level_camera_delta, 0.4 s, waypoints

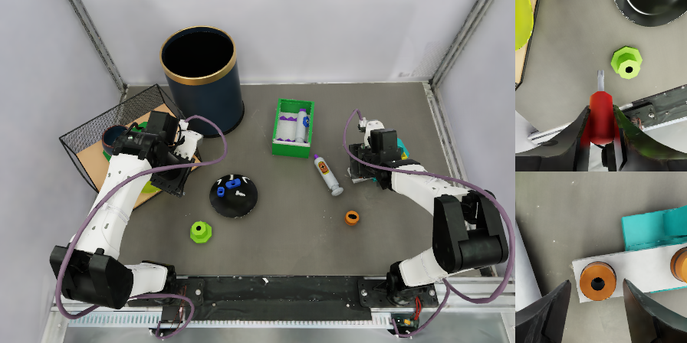R 287 906 512, -8 75 66, 99 0 12, 56. L -231 777 381, 11 96 24, 91 1 -42, 22. Camera 965, -3 87 48, 100 3 0

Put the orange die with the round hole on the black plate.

R501512501498500500501 L500500500500500500478
